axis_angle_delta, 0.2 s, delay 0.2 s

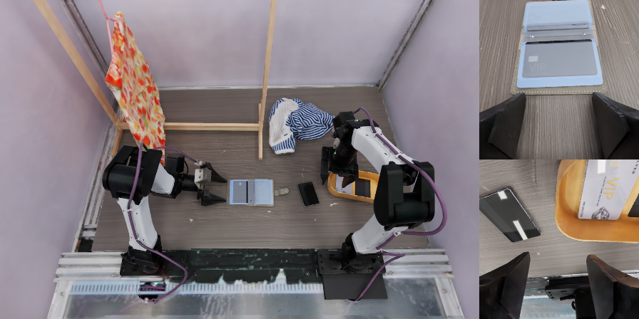R 246 -278 85, 0 0 -100, -17 -99 0, 60. L 251 95 18, -2 -98 -18, -100 3 -1, 71. Camera -169 20 968, 50 1 -87, -1 -100 -2

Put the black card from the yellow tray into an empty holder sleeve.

right position: 0.1 -5.9 -0.1; rotation: -0.03 -0.01 -1.00 1.6; gripper: 6.0
left position: 0.0 0.0 0.0; rotation: -0.04 0.42 -0.90 0.1; gripper: 7.0
